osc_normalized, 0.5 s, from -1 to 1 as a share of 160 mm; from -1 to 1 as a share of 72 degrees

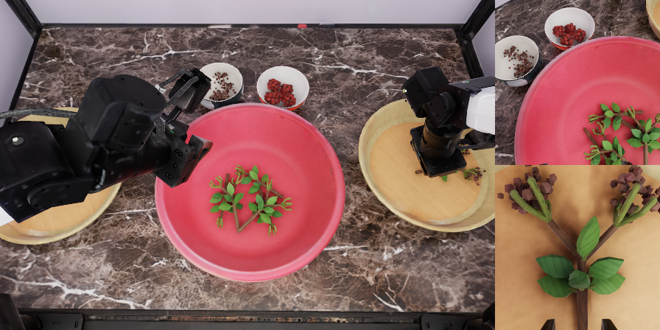R 328 -374 34, 6 -33 -94, -98 -18 0, 31. L 273 91 229, 57 -45 -69, -62 -78 0, 47. Camera -2 2 706, 44 1 -90, 1 -100 -1

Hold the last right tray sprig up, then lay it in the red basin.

[-0.024, -0.002, -0.020, 0.000, 0.009, -0.002, 0.37, 0.000, 0.000, 0.000, 0.000, 0.000, 0.000, -0.02]
